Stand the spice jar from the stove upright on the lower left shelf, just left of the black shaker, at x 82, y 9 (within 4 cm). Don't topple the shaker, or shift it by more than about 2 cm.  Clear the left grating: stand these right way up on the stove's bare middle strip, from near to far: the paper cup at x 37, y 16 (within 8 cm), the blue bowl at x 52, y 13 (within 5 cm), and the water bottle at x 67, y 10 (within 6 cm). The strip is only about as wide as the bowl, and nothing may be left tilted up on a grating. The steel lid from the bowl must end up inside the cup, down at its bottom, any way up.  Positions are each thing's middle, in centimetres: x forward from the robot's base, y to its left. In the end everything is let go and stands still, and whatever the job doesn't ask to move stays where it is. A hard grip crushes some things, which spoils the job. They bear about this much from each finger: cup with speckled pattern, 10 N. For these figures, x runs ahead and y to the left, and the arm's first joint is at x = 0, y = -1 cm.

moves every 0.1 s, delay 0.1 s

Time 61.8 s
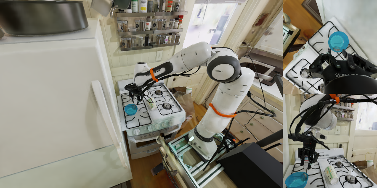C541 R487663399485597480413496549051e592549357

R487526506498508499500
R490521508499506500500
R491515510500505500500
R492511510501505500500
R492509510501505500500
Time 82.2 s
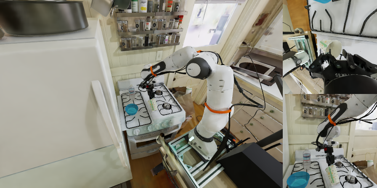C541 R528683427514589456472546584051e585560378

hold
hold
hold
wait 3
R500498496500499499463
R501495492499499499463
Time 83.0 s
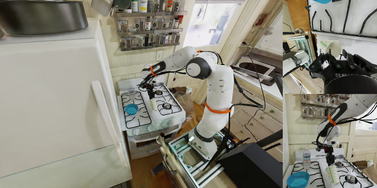C541 R528683427513589455472546584050e585560378

R503491485498497499467
R504487479497496498476
R505485475499496499486
R506484474501496500500
R508486473507497501500
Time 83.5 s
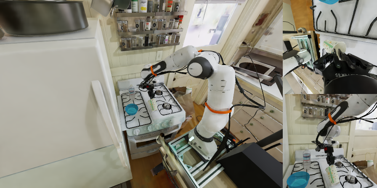C541 R529680422515587453470549582015e587558376

R510487472511498503500
R511490473516499505500
R513491472518500505500
R514493472521500505500
R515495473522501505500
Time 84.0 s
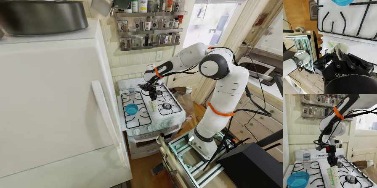C541 R531677413511592463465538586015e594550364

R513496480519500503500
R513497483518500503500
R511498487517501503500
R509500490516501503500
R507499492513501502500
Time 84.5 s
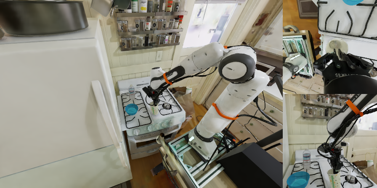C541 R534677405504598481464519591015e604544351

R505498493512500502500
R503498494511500502500
R502498495512500502500
R501498496510500502500
R501497496509500501500
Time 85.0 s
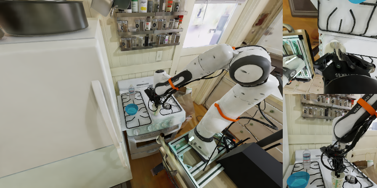C541 R537678402501600491464509593015e609543344

R500497497509500501500
R499496499507500501500
R498496500506500501500
R497496502505500500500
R496496503504500500500
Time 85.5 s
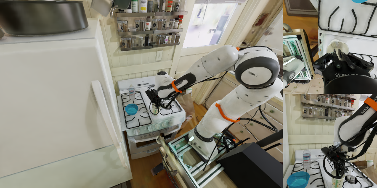C541 R538678400500600495464504593015e612543341

R496497503504500500500
R496497503504500500500
R496497502503500500500
R497498501
hold
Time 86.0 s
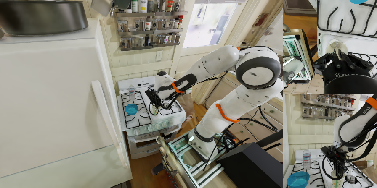C541 R537678401500600498464501593015e612543340

hold
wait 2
R501495500
R501490500
R501475500
R501463500
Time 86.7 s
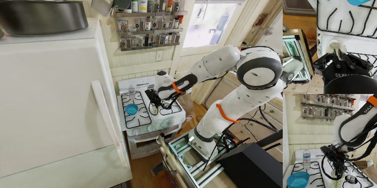C541 R536676401499600500464500593015e613543339

R492462500500489503500
R483466501501479506500
R472479501501466509517
R465490500500458511517
R457497502500453514514
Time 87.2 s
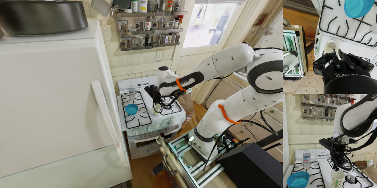C541 R532665402493600503445493583022e619543335

R454501504500451515505
R452504506500451515500
R451506508501450515500
R449506509501450515500
R449507510502450515500
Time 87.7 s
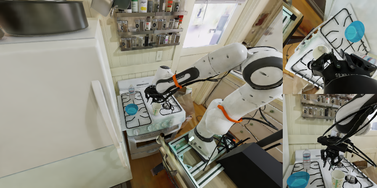C541 R518664401475597495410478537032e616543341

R449508510502452514500
R450510510503454514500
R456517506501464510500
R461523503500473508500
R469527500499483505500
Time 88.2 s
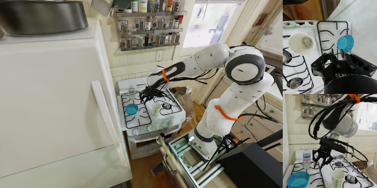C541 R504666402465592483409463484032e605544348

R475528498498490503500
R480522499498494502500
R483517500498497502500
R486510502499498502500
R488506503
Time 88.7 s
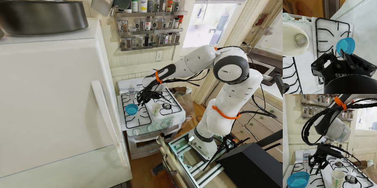C541 R499674401466592479411461475032e597546352

R489504504
R490504504
R490504503
R492504503
R494504503
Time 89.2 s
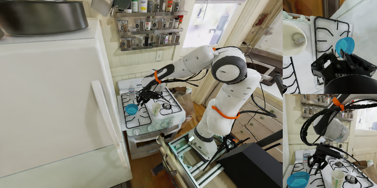C541 R498674401465591478412460475032e595547353

R496503502
hold
hold
R501498500
R502498500
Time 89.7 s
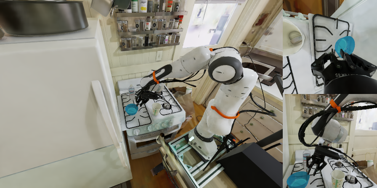C541 R496675402465591478412460474032e593548354

R502498499
R502498499
R502498499
R502498499
R502498499
R502498499
R502498499
R502499499
R502499499
R503500498
R503501498
R502501498
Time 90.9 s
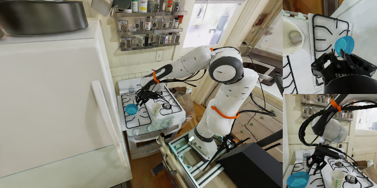C541 R496675402464591478412459474032e593547354

hold
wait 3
R499499500502501497500
R499499498505501495500
R498499497510503490500
R496499494513503487500
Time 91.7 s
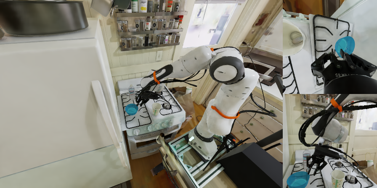C541 R496675401467592480411462474032e594547353

R495504492511503489500
R493509492508503493500
R496514497505502496500
R498516501503501497500
R497517504502501498500
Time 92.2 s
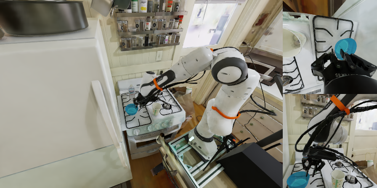C541 R495676398475596490408473473032e593547352

R496515504
R495515503
R494515502
R493514501
R493513501
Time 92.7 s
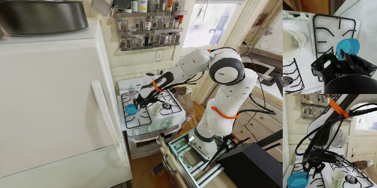C541 R495679399476597491407474473032e592548352

R493511501
R493509502
R494508502
R494507502
R493506502
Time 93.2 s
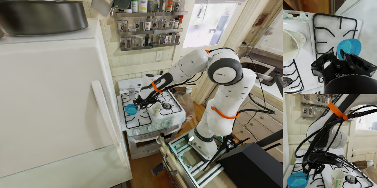C541 R495681399476597492407475473032e590548353

R493506502
R493505501
R494504501
R495502501
R497500502
R499499502
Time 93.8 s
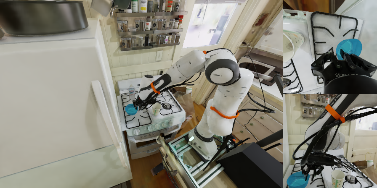C541 R494683399476597492407475473032e588549353

R501499501
R502499500
R502499499
R502499499
R502499499
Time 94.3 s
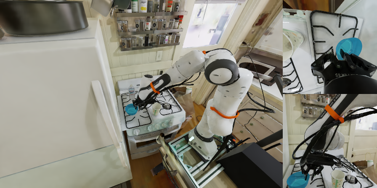C541 R493682399476597492407475473032e588549354

R502499499
R502499498
R502499498
R502499498
R502499499
R502499499
R502499499
R502499499
R502499499
R502499499
R502499499500499500468
R502499499500499500468
R501499499500499500471
R501499499500499500480
R500500500500499500490
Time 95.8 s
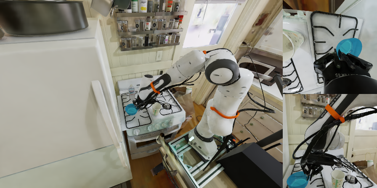C541 R494682399476597492407475473008e588549353

R500501500500499500495
R500501500500500500495
R500501501500500500495
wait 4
R500497501
R500493500
R501483502
R502473503
R512473514
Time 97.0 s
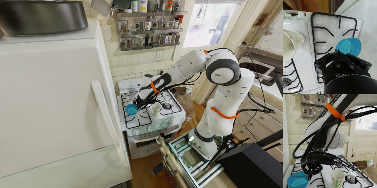C541 R494681399476597492407475473005e589549353

R521476526
R523484527
R528491531
R531496531
R530498530
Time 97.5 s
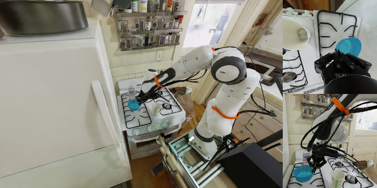C541 R500675407475597491407474474005e595547353

R532498532
R533497534
R531496532
R531496532
R531496533500499501495
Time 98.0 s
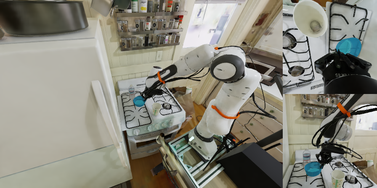C541 R512675419476597492407475474005e597547355

R528496530
R529497531
R529498532
R525498529
R526502529
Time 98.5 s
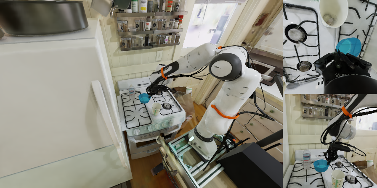C541 R524676431476597492407475473005e600547358

R527506529
R521507524
R522514523
R523520522
R517528519
